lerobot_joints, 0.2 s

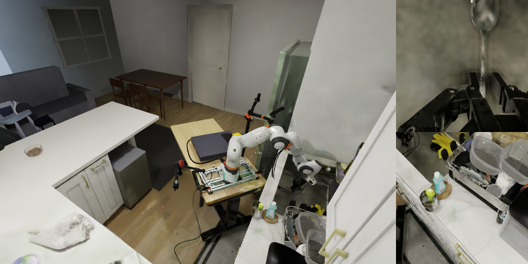R joints 55 46 8 -103 -9 130 5, 252 492 -224, -14 -28 -95, -89 45 0, 24. Camera 1031 -695 1117, -79 29 -54, 34 94 0
{"j1.pos": 55.0, "j2.pos": 45.9, "j3.pos": 7.6, "j4.pos": -102.6, "j5.pos": -9.1, "j6.pos": 130.2, "j7.pos": 5.4, "grip.pos": 27}

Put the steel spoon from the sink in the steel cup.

{"j1.pos": 55.0, "j2.pos": 46.6, "j3.pos": 7.5, "j4.pos": -102.5, "j5.pos": -9.1, "j6.pos": 130.8, "j7.pos": 5.4, "grip.pos": 0}
